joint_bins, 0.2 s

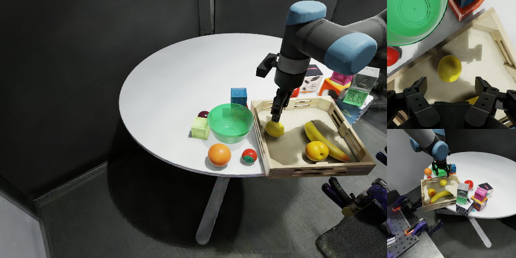R joints -182 -66 119 -144 -90 -33, 512 113 107, 0 0 -100, 50 -86 0, 74. Camera 142 553 587, 65 -26 -71, -44 -89 -8

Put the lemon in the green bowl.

129 138 129 117 128 118 222
